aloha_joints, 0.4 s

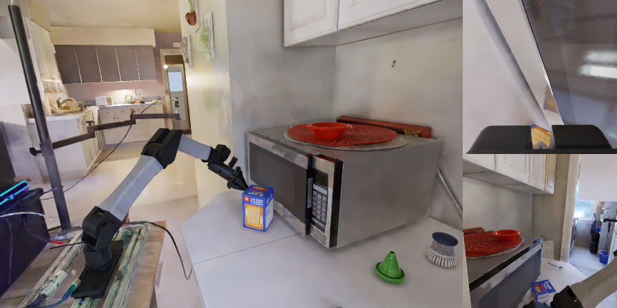R joints 48 147 117 -25 46 -41, 478 316 90, 80 -19 -56, 53 -19 82, 0. Camera 295 -607 519, 12 95 -27, 99 -14 -5
[0.836, 2.565, 2.049, -0.440, 0.804, -0.715, 0.00]

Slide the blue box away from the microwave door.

[0.768, 2.666, 2.069, -0.257, 0.805, -0.974, 0.00]
